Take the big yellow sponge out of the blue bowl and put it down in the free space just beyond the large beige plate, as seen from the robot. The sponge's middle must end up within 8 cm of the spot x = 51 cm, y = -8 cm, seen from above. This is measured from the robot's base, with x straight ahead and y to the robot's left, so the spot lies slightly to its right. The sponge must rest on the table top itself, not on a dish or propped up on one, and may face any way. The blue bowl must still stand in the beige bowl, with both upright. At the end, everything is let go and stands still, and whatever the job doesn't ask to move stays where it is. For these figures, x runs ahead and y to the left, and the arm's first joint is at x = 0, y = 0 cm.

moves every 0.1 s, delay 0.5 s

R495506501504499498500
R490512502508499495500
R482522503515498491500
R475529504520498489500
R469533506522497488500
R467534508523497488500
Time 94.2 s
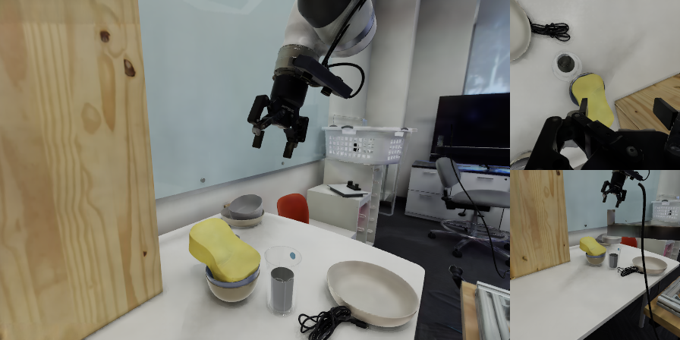C511 R510518371474595486423470443087e626434316

R466533511523497488500
R465531513523498488500
R464531514522498488500
R462531514522498489500
R462532514522498488500
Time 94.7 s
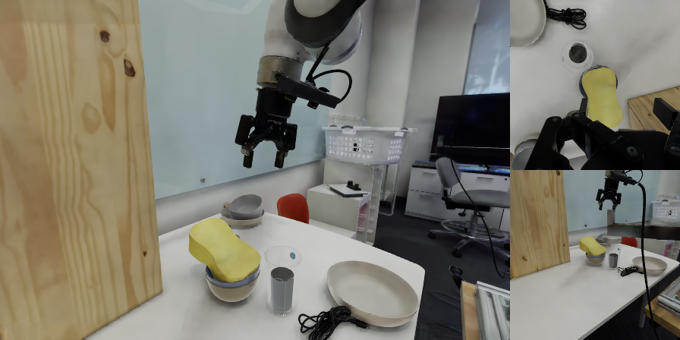C511 R505527370485599505424492436087e620434318

R463532514522498487500
R463532513523498487500
R462532512523498488500
R462533512523499488500
R462533512523499488500
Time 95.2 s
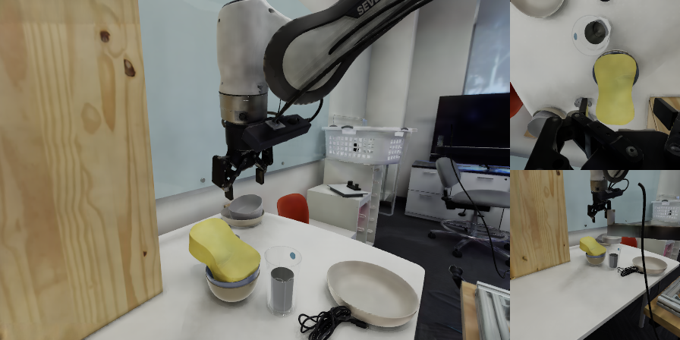C511 R494541373500592538430528434087e602437325

R462534514524499488500
R461534515524498488500
R462535516525498488500
R462535516525498488500
R462535516525498488500
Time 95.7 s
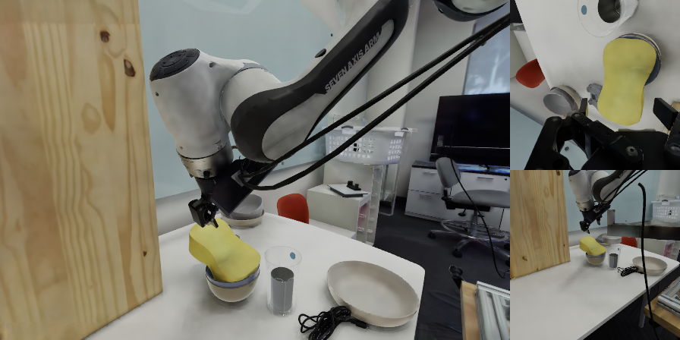C511 R484554376512576564440557443087e581447332

R462534515525498488500
R463533515525499489500
R465529513523499490500
R469523511519499492500
R473517510516499493500
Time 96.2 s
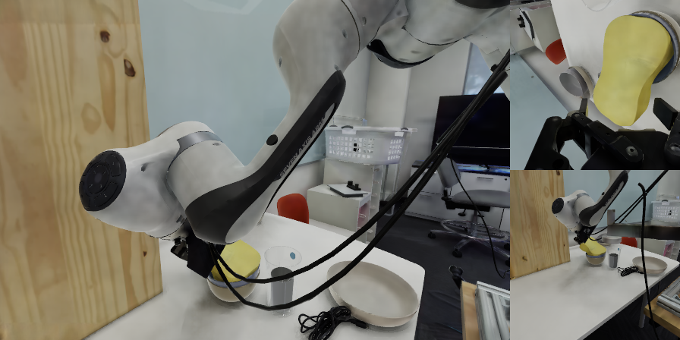C511 R474568380518551584455580461087e560465331

R477511509514499493500
R479506508512500494500
R482504506510500495500
R484502504508500496500
R486501503507500496500
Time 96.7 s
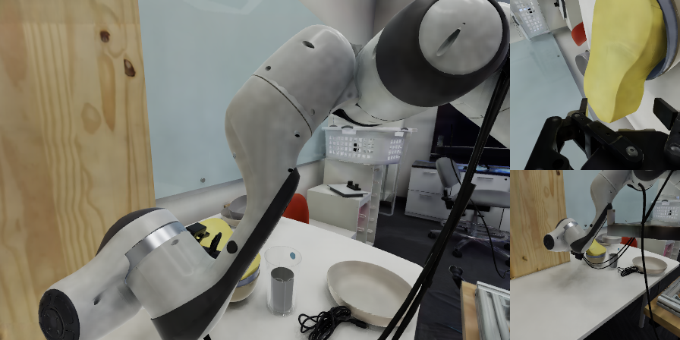C511 R465581384519526595466592482087e546488326

R487500503507500496500
R488500503507500496500
R489501503507499496500
R490499502506500497500
R492497501504500497500
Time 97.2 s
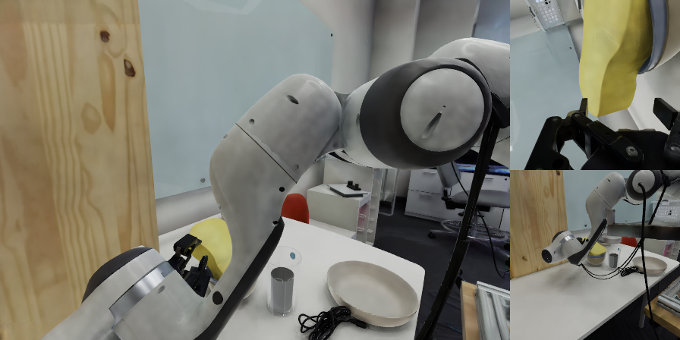C511 R461586386519515597470595491087e542502323

R493495501503500498500
R494493500503500498500
R495492500503500498500
R495493500503500498500
R496495500
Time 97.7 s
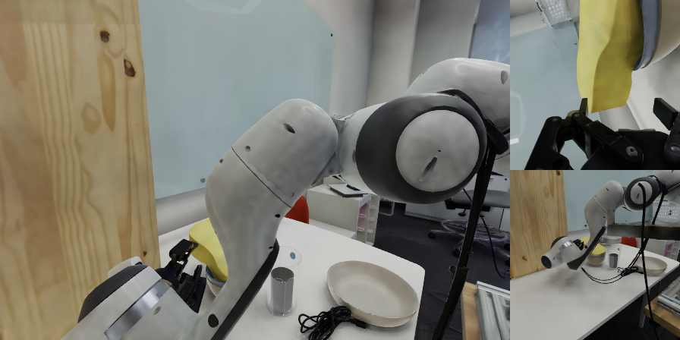C511 R459588387519510598473596495087e541508321

R498498500
hold
hold
hold
hold
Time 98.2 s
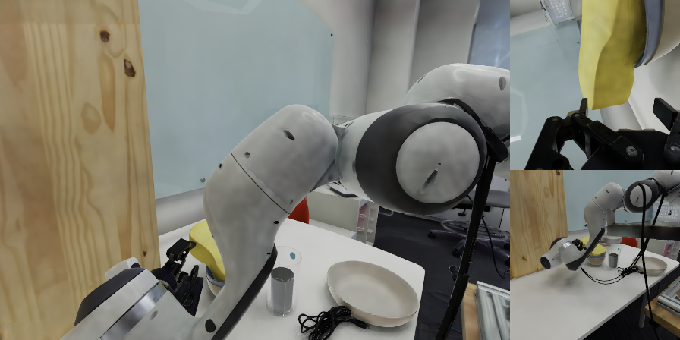C511 R458586387519508598474597497087e541510321

hold
hold
R501499505
R501500509
R502500515
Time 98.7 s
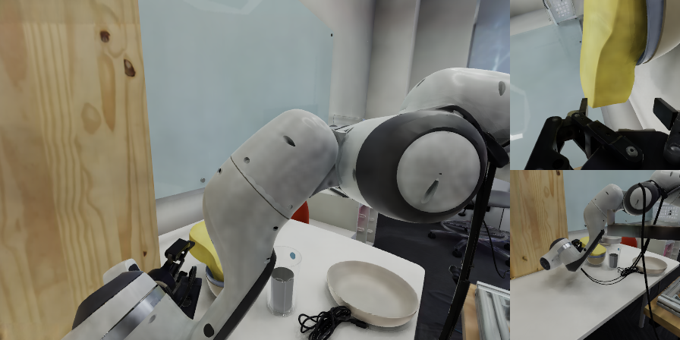C511 R457586387519506598475597499087e541512320

R503502520
R503504524
R503506526
R504506526497499501500
R505506525497499500500
R505505524497499500500
R505504523497498500500
R505503522497498500500
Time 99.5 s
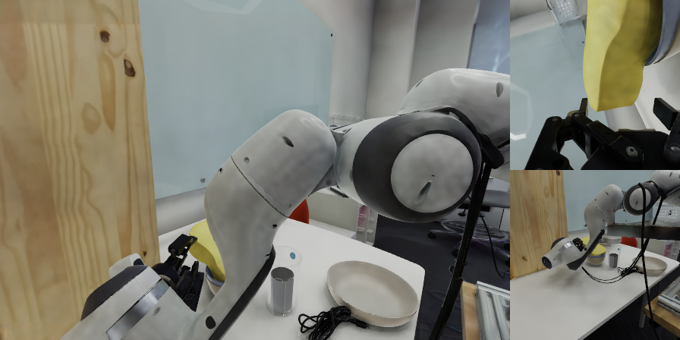C511 R458585393520504598475597501087e541512322

R506503521497498500500
R506502519497498500500
R506501517496498500500
R506500514496498501500
R506500511496498501500
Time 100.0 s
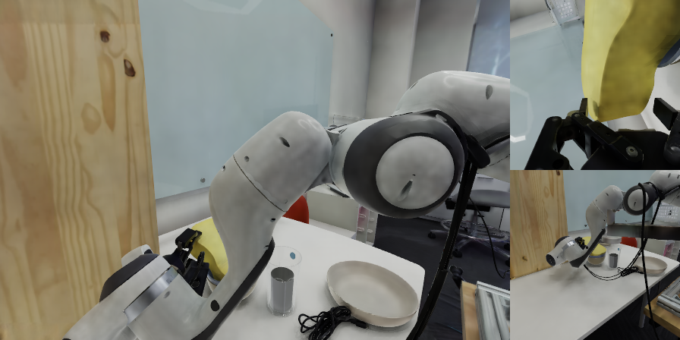C511 R459585401521504598475597501087e541512326

R505499508496498501500
R505500505497498501500
R505498504497499501460
R504496503497499501460
R504494503496499501460
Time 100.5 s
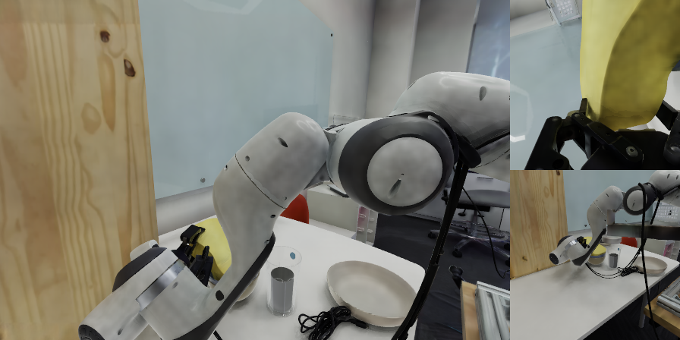C511 R460586407520504598475597501087e541512328

R505493502496499501460
R505491502496499500460
R506489502496499500460
R506477502496499500460
R506466503496499500490
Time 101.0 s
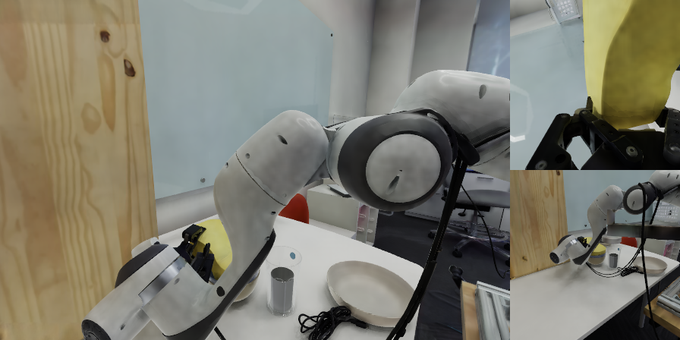C511 R460585408520504598475597501069e541511328

R505452504495499501490
R505443505493498503490
R507440506490498506490
R510441507486498508490
R516448509482499510490
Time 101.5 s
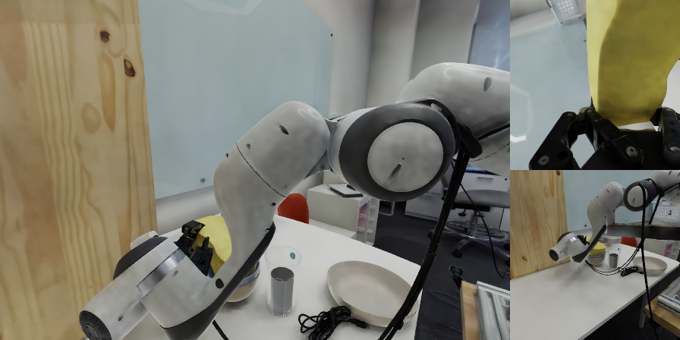C511 R459580408520504598474597501064e542507328

R521454508480499512490
R525466506480499512490
R527475504480499512490
R524489499485499509490
R520498495489499505490
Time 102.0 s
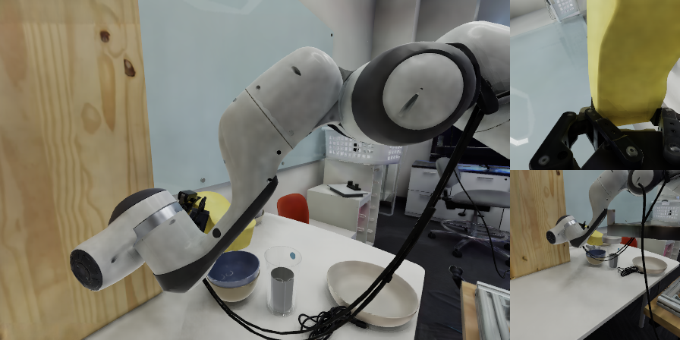C511 R456556411519511598467594496063e546489330

R516505492493499503490
R513509490494499502490
R511509491495499502490
R510507493495500503490
R510505495496500503490
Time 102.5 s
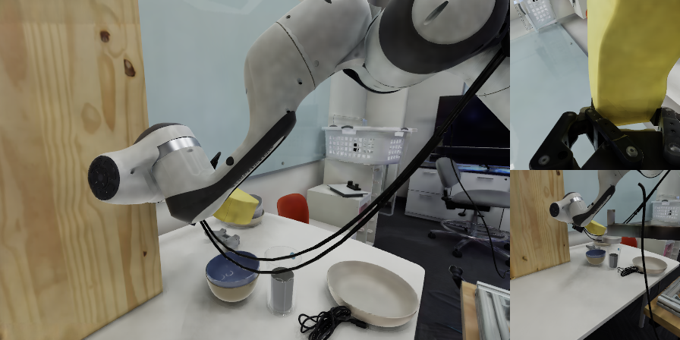C511 R459544416516528595457588482063e554473334

R509504497497500502490
R507504499
R505504499
R502503500
R499502500
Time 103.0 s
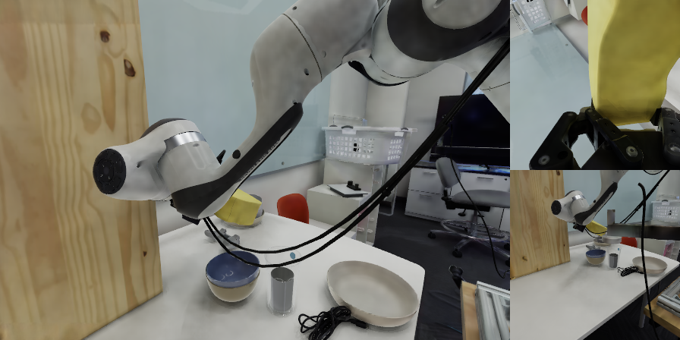C511 R461545414515531594456587478063e556469334

R498501500
R497500501
R497500501
R497500501
R497500501
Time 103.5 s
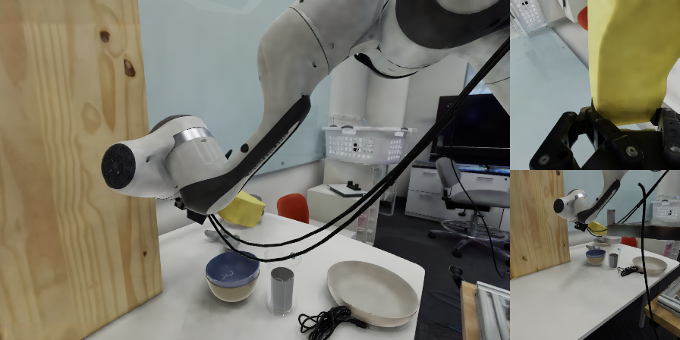C511 R464545413514534593455586476063e559466334

R497500501
R497500501
R497500501
R502500504499503503490
R507500508497505507490
R518501514495509512490
R526501520493511515490
R536499524492512517490
R543498525492512518490
R537497516494508514490
R541498513494508513490
R544499511494508513490
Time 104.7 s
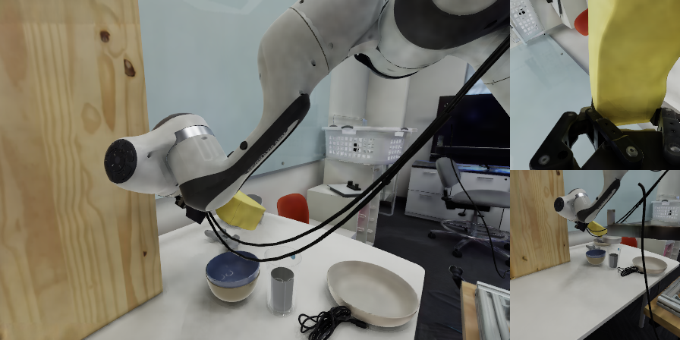C511 R466546416518538591446581476062e560465336

R542500508494508512490
R546499510494508512490
R550499511494509513490
R548499509494508512490
R551499509494508512490
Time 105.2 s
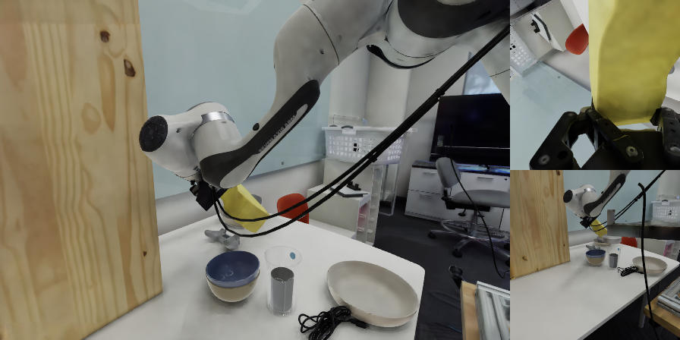C511 R477546426521550584429567478062e567460341

R553499508494508513490
R551499506494508512490
R553499505494508513490
R555499504493509514490
R552500502494508513490
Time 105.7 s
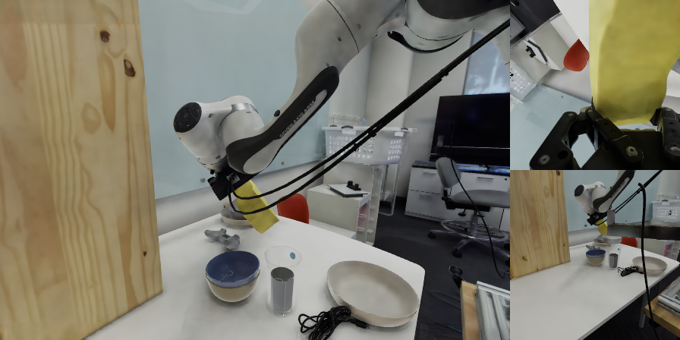C511 R490546433521559578417553483062e575453343

R553502501494509513490
R554505500493509513490
R549507497494509512490
R548514497494509513490
R547520495494509513490
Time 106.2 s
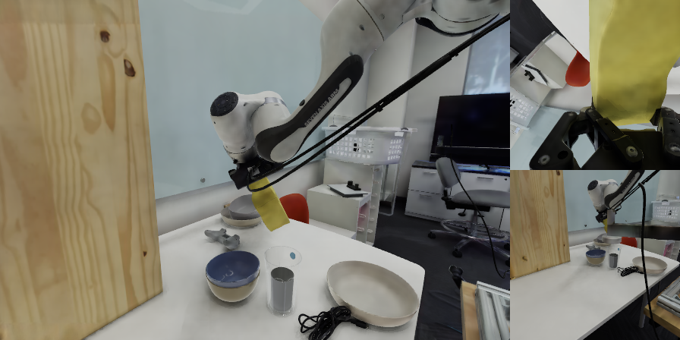C511 R504547439519567572409539488062e585447343

R545524495494508513490
R543530494494508512490
R540533494494508512490
R538537493494508512490
R530529493495507509490
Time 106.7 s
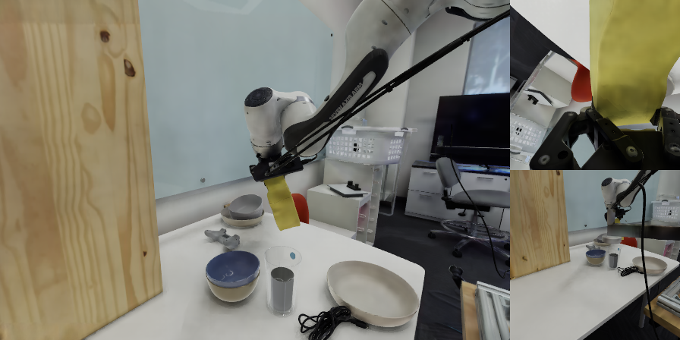C511 R519549443516574565403523496062e594442343

R526532494496506508490
R522537495497506508490
R522544497497506509490
R518536497497504506490
R514539498497504506490
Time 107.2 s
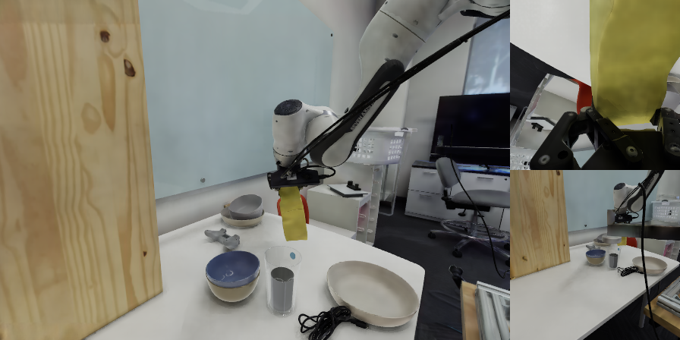C511 R534562444509582557400507507062e598442345

R510541498497504505490
R508541498498503505490
R506541499498502503490
R504536501
R501530503
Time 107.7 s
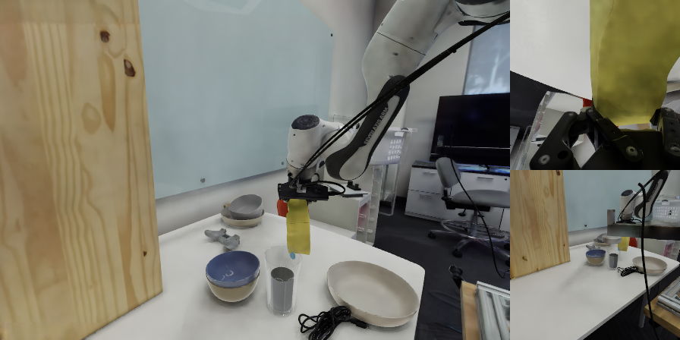C511 R540574444505585553401497514062e597444350

R500524504
R499520504
R499516503
R499514503
R500513502
